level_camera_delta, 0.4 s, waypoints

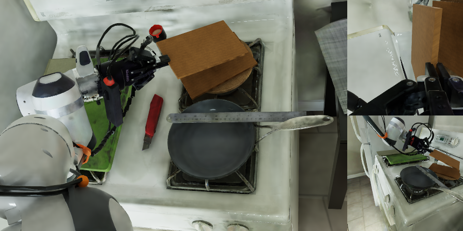R -240 740 589, 85 32 41, -30 95 -12, 6. Camera 901, -24 84 49, 96 28 0

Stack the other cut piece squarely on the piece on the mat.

R506517509494503504494
